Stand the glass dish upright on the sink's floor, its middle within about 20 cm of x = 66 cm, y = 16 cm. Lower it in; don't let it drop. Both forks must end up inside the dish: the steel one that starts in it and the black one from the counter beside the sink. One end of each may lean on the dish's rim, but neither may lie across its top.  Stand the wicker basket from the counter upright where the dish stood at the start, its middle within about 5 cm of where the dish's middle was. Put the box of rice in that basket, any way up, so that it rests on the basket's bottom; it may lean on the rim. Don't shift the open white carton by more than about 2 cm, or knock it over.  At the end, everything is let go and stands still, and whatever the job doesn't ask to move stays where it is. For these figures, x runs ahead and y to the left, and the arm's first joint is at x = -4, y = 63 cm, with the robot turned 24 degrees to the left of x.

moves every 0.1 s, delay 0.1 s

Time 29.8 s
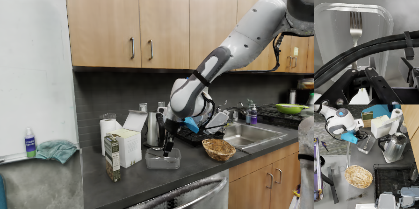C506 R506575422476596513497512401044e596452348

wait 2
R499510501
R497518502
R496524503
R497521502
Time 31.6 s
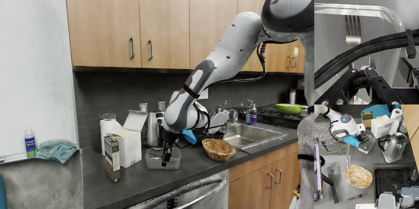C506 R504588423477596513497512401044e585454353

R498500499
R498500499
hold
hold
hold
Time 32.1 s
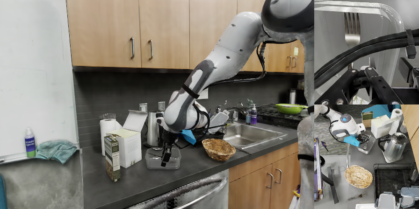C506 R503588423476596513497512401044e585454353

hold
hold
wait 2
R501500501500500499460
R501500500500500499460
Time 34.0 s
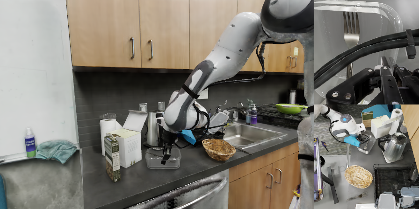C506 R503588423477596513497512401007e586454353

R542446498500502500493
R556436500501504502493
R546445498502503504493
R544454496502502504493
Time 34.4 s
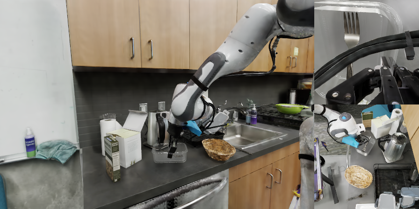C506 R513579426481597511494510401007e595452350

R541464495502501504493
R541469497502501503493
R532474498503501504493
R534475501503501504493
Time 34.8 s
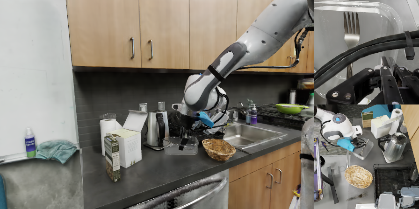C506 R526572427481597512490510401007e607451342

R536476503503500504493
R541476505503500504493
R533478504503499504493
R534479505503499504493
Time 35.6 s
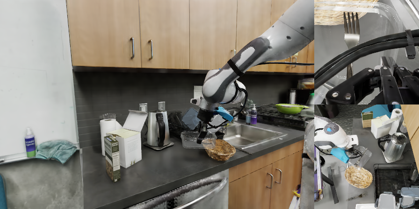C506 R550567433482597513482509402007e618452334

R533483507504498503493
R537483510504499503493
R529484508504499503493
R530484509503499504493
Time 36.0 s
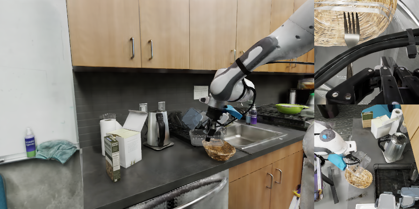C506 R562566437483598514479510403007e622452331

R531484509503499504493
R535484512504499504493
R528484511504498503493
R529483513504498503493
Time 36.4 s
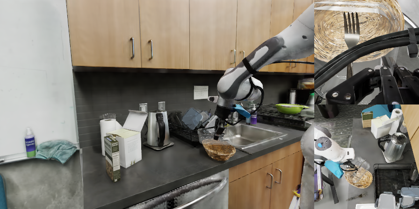C506 R573566440483597514475510404007e624453329

R530483514504498503493
R534483518504499503493
R527483515504498503493
R529484517504499502493
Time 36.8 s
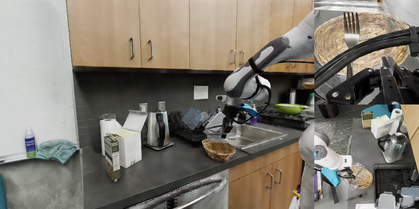C506 R584565443483597515472510405007e625453328

R530485518504499502493
R535486521504499502493
R528487519503498502493
R530489522503499501493
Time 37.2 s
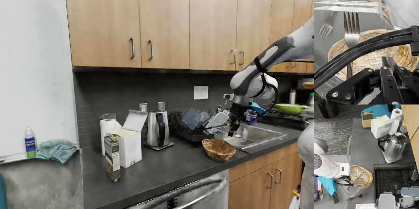C506 R597563448482597516468510406007e626454328

R531490524503499501493
R535491527503499501493
R527491524503499501493
R527492526503499501493
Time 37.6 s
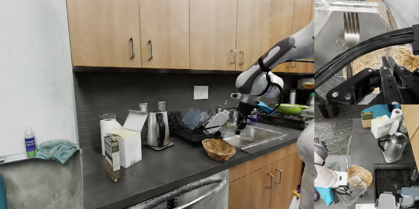C506 R608563452483597517464510407007e626454331

R526492529503499501493
R530493532503499502493
R522493529503499502493
R522493532503499502493
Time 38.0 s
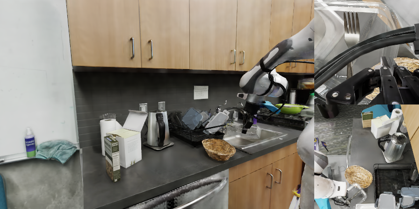C506 R618564457485597518462511408007e625453335

R521494535503499502493
R525495539503499502493
R520494535503499502493
R521496538502499501493
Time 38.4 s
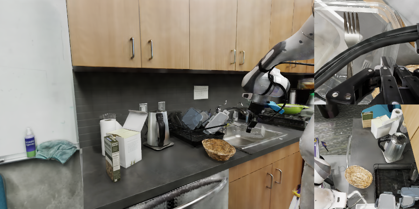C506 R627564463484597519459510410007e622453342

R521497541503499501493
R524498546503499500493
R520497541503499499493
R521498544503499497493
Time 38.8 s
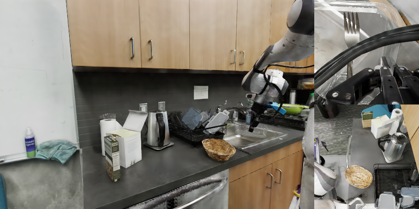C506 R636566471482597519455509411007e613453356

R520500548503499497493
R523502552503500498493
R521501545503499498493
R520504548502499498493
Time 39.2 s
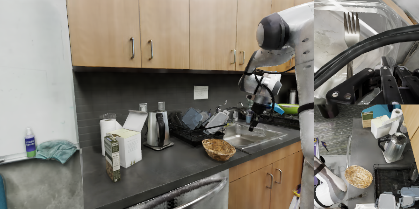C506 R640568480483597519453509412007e603457368

R517505551503499498493
R516504557504500499493
R513501549504499499493
R512502550504499499493
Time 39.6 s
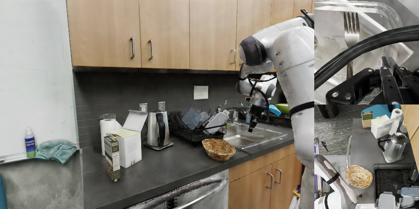C506 R645573490485597518451509413007e598464382

R511502553505499500493
R511502558505500500493
R510499550505500500493
R511501551505500500493
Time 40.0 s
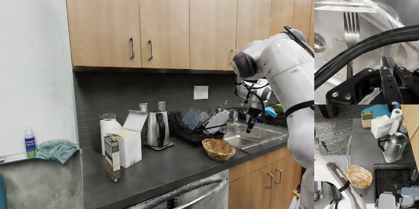C506 R648578500486597518450508414007e597473393

R512502553505501500493
R513503558505502501493
R511499551505502500493
R514502550505501500493
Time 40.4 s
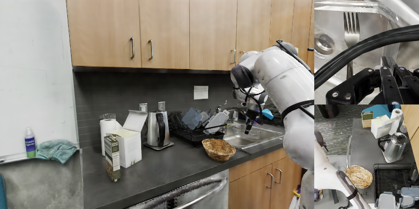C506 R652583510486597518449508415007e600482401

R516504550505501500493
R518506553505502500493
R516502547505502500493
R519507541505501500493
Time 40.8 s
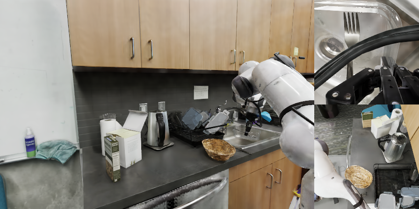C506 R657589519487597518447508416007e605492408

R522511535505501500493
R525515533506501501493
R520509529506501501493
R515513527506500500493
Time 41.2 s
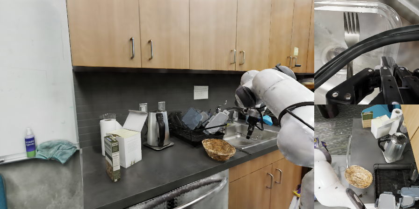C506 R664598524487597518445508417007e611502413

R510517525506500500493
R507520526506499500493
R505515525506499500493
R505513525507499499493
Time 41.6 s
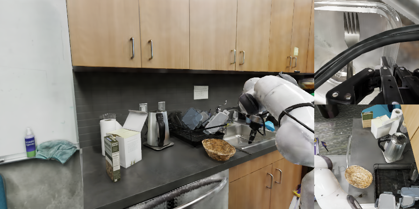C506 R667608525486598517445506417007e616510415

R504509525508500498493
R502505525508500498493
R501502524508499499493
R500498524507499499493
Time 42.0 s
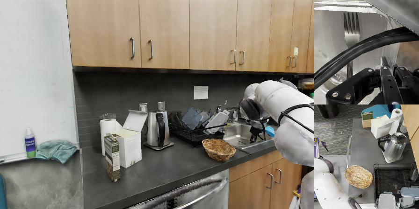C506 R669617525486598517444506417007e618516416

R500496521507499499493
R500498519506499499493
R499500518506499499493
R499501517506499499493
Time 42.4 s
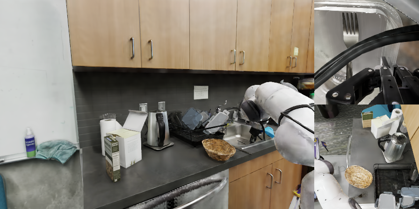C506 R669618527486597518445507417007e619518416

R499503516506500499493
R499506515505500499493
R498505514505499500493
R498505513504499500493
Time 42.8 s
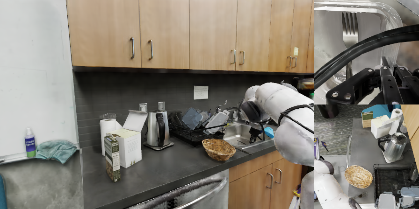C506 R669618528487597519444509417007e619518416

R498504512504499500493
R498504511504499500493
R497504511504499500493
R497504511504499500493
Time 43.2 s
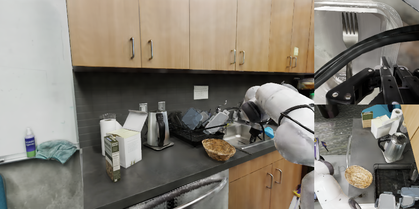C506 R669618528487597520444509417007e620519416

R497504510504499500493
R498504508503499499493
R499504505
R499504502
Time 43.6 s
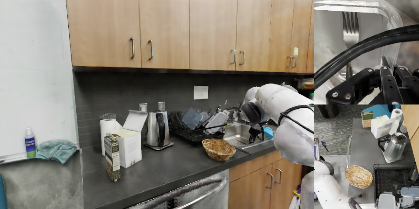C506 R669618531486596523444511418007e620520416

R500504500
R500504499
R500504499
R500504499500499499537
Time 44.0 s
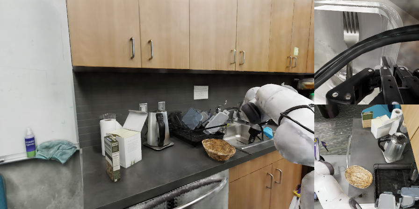C506 R669618531486596523444512418007e620520416

R500504499500499499537
R500503499500499499535
R501498500500500499526
R501468497500500500517
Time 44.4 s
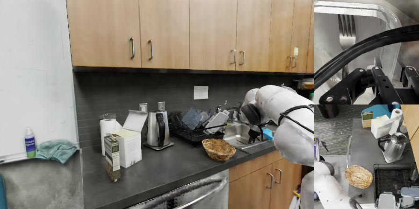C506 R669622530487597522445512417032e620521417

R499443494500500500508
R492426482498503501500
R483419467494507502500
R481439463492506503500
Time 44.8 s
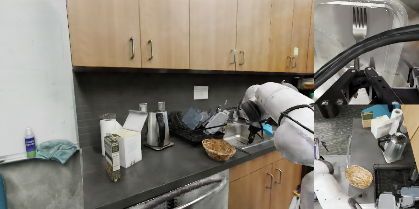C506 R670610533488596526445515418044e618516416

R471447450488511505500
R465454441485516506500
R460457431483520507500
R466467441486516505500
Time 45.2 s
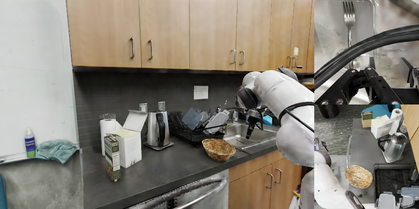C506 R663594525488597519435507424044e611500412

R464466438486517507500
R466471437486518507500
R467472435486519508500
R469474439487518508500
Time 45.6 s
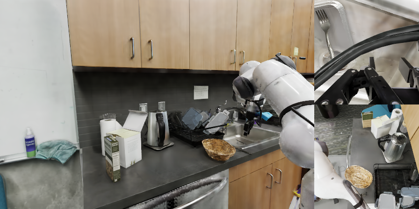C506 R655587516486598513426498433044e605490407

R468475439487518509500
R467475438487518509500
R470478441488516509500
R468478440488516509500
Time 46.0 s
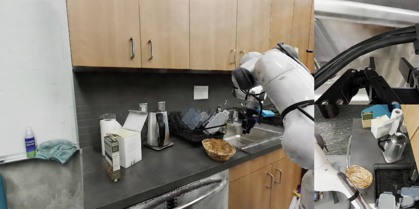C506 R648581505481598507417488446044e601481401

R467479439488517510500
R469481442489516510500
R467481441489516511500
R465482439489516511500
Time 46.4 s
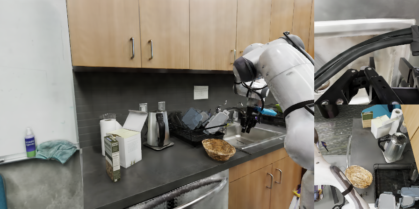C506 R642576495475597503411478459044e600474394

R466483441490515511500
R463484440490515511500
R460486438490515512500
R461487439490514512500
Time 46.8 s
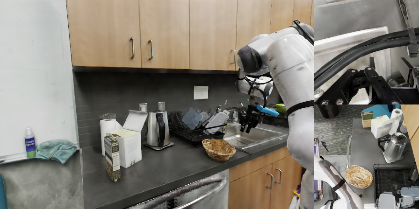C506 R634573484466594501409467476044e600466385

R458491439491514512500
R456494439492514512500
R454496439493514512500
R463498449494510509500
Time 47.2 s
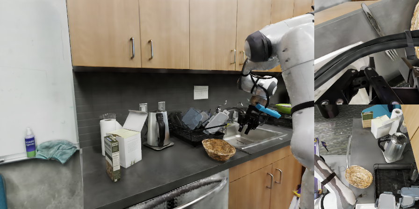C506 R626571475458591501410459488044e602461377

R462502451495509509500
R462506455495509508500
R462509456495508508500
R463509458495507508500
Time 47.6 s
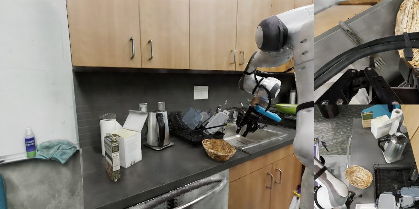C506 R618572467453588503412453497044e605456368

R468506464496506507500
R471506470496505506500
R473506475497504506500
R474507478497503505500
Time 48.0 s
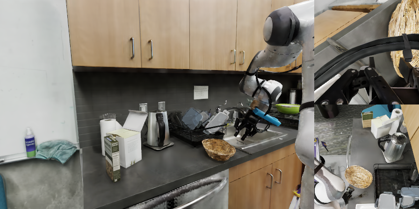C506 R613574462450586504414450502044e607455363

R476508479497503505500
R477508480497503504500
R478508481497503504500
R478507481497502504500
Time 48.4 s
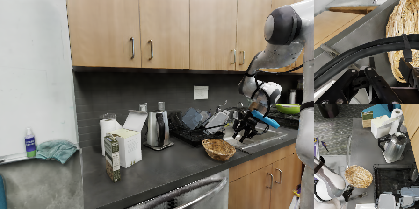C506 R610576461449586504414449503044e607454363

R479506481497502505500
R481504482497502504500
R484503483497502504500
R485502483498501503500
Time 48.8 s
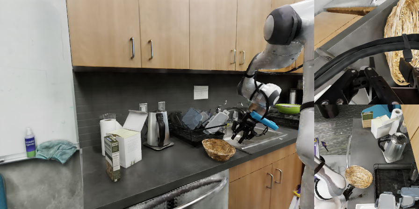C506 R608578460448585505415448504044e607454363

R486502483498501503500
R486502483498501503500
R485501483497501504500
R487500485498501503500
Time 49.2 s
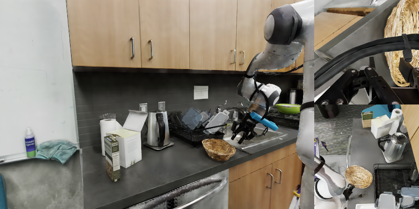C506 R607578459448585504415448505044e607454362

R491499489498501503500
R496498494
R500498497
R502499500
